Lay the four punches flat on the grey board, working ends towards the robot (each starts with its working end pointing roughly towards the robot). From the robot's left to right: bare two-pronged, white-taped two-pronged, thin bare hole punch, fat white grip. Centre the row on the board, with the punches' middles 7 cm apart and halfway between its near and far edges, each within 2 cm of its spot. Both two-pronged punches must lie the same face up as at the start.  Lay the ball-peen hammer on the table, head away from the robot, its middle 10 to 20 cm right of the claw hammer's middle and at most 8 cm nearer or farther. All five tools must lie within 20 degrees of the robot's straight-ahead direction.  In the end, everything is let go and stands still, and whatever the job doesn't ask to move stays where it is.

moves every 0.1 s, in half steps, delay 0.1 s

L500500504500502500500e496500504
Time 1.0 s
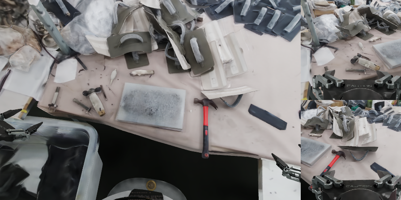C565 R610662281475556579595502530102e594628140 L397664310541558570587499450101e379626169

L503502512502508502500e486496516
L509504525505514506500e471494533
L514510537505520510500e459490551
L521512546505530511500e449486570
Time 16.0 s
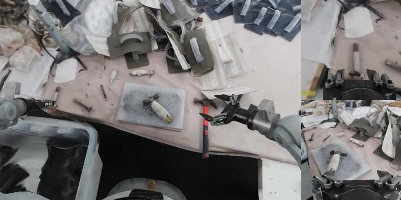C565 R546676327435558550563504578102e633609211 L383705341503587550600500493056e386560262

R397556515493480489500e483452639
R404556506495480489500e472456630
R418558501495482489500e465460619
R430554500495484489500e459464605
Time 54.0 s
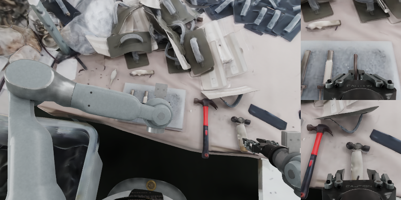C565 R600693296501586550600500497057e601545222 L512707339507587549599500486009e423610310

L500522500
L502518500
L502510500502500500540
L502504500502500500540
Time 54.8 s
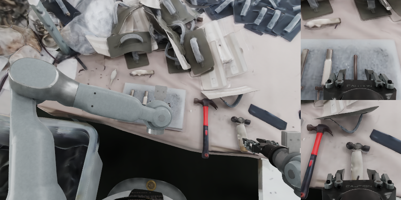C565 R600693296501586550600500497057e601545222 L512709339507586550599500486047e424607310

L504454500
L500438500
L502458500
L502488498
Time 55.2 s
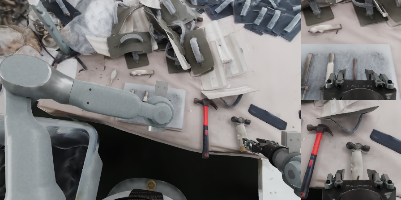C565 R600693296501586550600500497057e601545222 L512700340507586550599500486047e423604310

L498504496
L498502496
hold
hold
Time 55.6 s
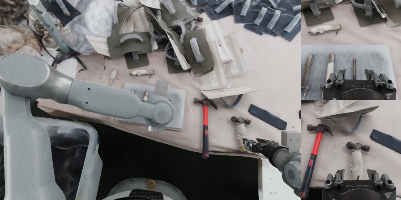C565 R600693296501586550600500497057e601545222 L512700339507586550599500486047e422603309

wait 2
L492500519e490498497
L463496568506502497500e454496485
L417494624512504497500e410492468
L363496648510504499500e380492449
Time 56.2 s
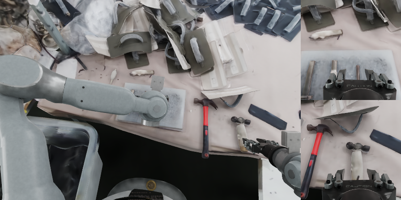C565 R600693296501586550600500497057e601545222 L501699355512584553598498481047e409602303

L320504638504504502500e368494430
L291516609500502502500e372498417
L288526567494500505500e390502415
L318530530490498505500e418506427
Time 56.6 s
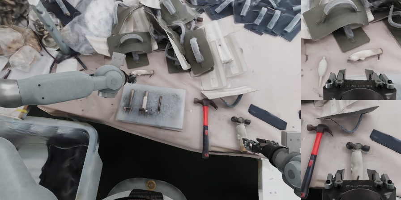C565 R600693296501586550600500497057e601545222 L461703374512585551597500477047e388602291

L387518512492496503500e453504455
L452506505e484502482
L492498505
hold
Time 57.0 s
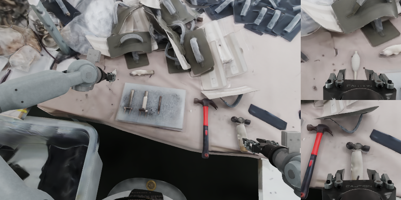C565 R600693296501586550600500497057e601545222 L451705374511587548598500479047e381602284

hold
hold
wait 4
L503506508
L506510515500502500500
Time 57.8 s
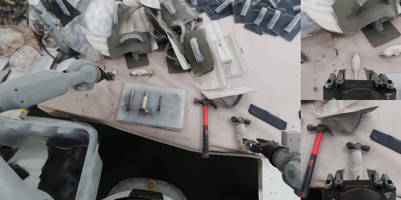C565 R600693296501586550600500497057e601545222 L451705375511587549598500479047e382602285

L506514517
L502514518500502500500
L504514518
L502516518500502500500e518490516
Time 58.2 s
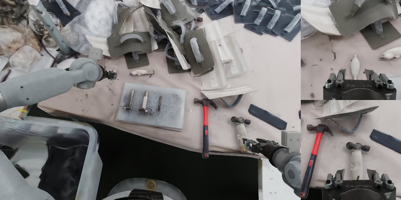C565 R600693296501586550600500497057e601545222 L453708379512587549597500477047e384603288

L504518516e520490516
L498518514500502502500
L499520512
L501524510
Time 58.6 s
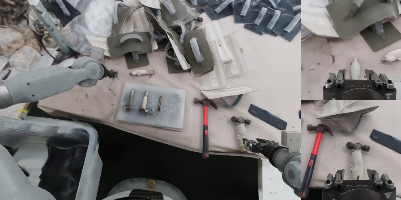C565 R600693296501586550600500497057e601545222 L454712382512587548597500475047e387603290

L501520506
L498516504
L498510502500500500460
L500506500500500500460e509490505
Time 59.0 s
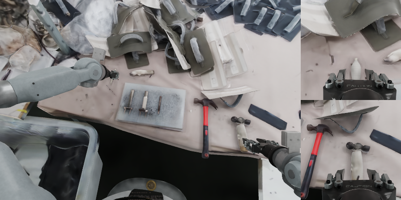C565 R600693296501586550600500497057e601545222 L454714383512587548597500475037e389603292

L500502500500500500464e509488505
L500500500500500500478
L498494500500500500478
L498486500500500500478
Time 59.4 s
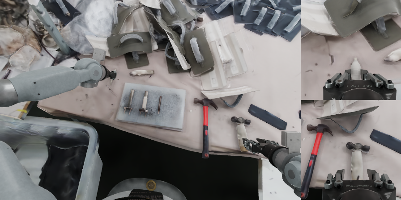C565 R600693296501586550600500497057e601545222 L454714383512587548597500475023e389601291

L501466492
L506450481
L525440449
L537440419e479462470
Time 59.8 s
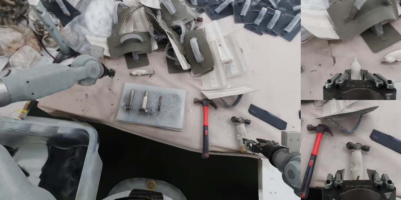C565 R600693296501586550600500497057e601545222 L455703377511586549597501476024e386597288

L556442407e487462475
L561444411
L567444416
L574440423
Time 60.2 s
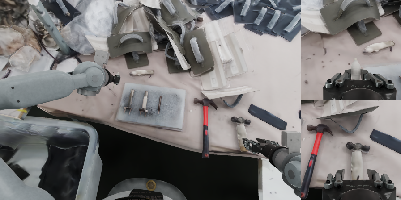C565 R600693296501586550600500497057e601545222 L465692362512587549597500476024e384592285

L547466455
L518492482
L498502496
L498502496
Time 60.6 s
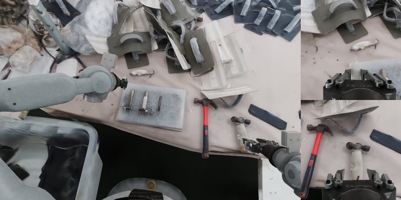C565 R600693296501586550600500497057e601545222 L471688357513587549597500475024e386589285

L498502496
L500502496
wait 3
L511502505e511500511
L538504514504498504490e538502536
L579510522509496505490e578508568
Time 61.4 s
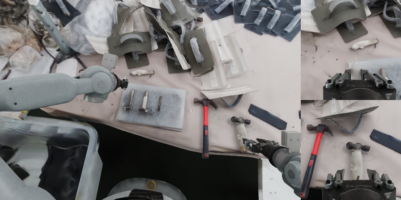C565 R600693296501586550600500497057e601545222 L473688358511586550597502476024e391590290

L624518513509496505490e612518588
L654526491506494501490e639534593
L677534461502494498490e654548584
L676540432496494496490e654560566
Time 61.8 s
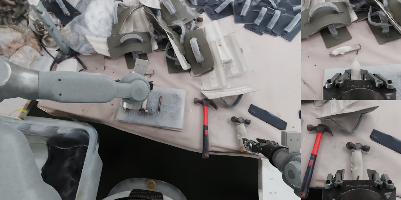C565 R600693296501586550600500497057e601545222 L503694355507584554598504481024e415596305

L660538416491492495490e642562545
L624530418491494495490e611552526
L577518445493496495490e568532511
L530506479e525514503
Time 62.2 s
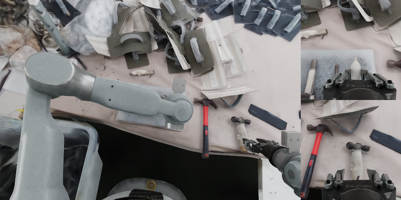C565 R600693296501586550600500497057e601545222 L529701339507587549599500485024e438605312

L504500502
hold
hold
hold
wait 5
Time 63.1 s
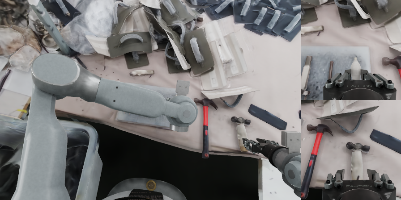C565 R600693296501586550600500497057e601545222 L530701339507587549599500486024e440607313

L502508500
L502518500
L502524498
L502524498
L502524498e504526502
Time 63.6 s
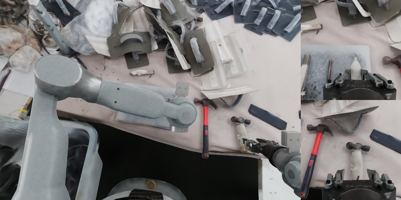C565 R600693296501586550600500497057e601545222 L530705339507587549599500486024e440610313

L500524498e502528502
L500520498
L500514502
L500510500500500502521
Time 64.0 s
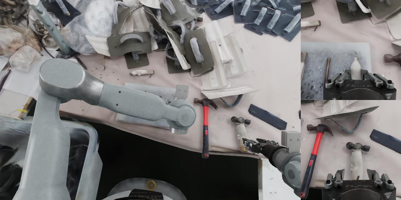C565 R600693296501586550600500497057e601545222 L530708339507587549599500486024e440612313

L500506498500500502521
L500502498502500500518
L498500498500500500506
L500494496
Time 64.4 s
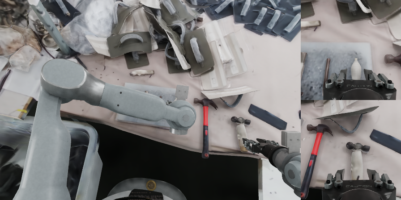C565 R600693296501586550600500497057e601545222 L530709339507587549599500486043e441612313

L500488496
L499470492
L498458482
L498442464
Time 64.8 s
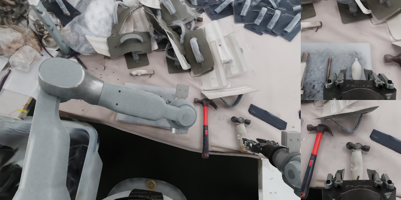C565 R600693296501586550600500497057e601545222 L530704338507587549599500486043e440609313

L494434446
L495428438
L495430438
L498458464
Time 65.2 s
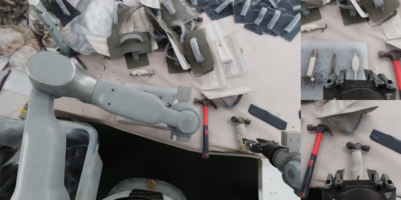C565 R600693296501586550600500497057e601545222 L528689327506587549599500487043e439604312

L501488488
L498502496
L498502496
hold
hold
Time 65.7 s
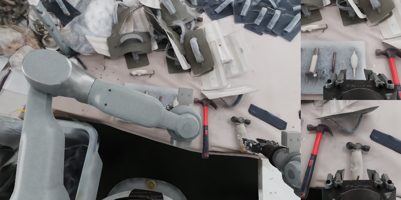C565 R600693296501586550600500497057e601545222 L528688325507587549599500486043e439601312

hold
hold
hold
hold
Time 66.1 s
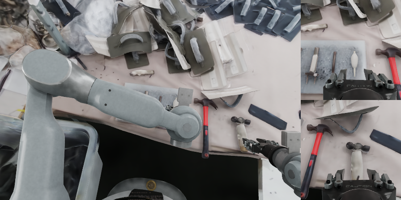C565 R600693296501586550600500497057e601545222 L528688325507587549599500486043e439601312

hold
hold
hold
hold
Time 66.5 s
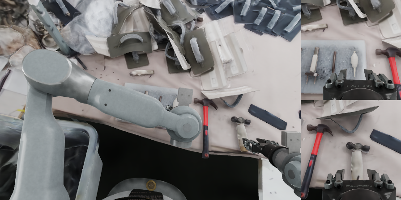C565 R600693296501586550600500497057e601545222 L528688325507587549599500486043e439601312

hold
hold
hold
hold
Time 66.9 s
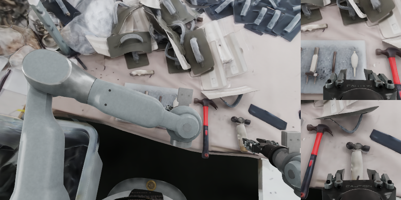C565 R600693296501586550600500497057e601545222 L528688325507587549599500486043e439601312

done
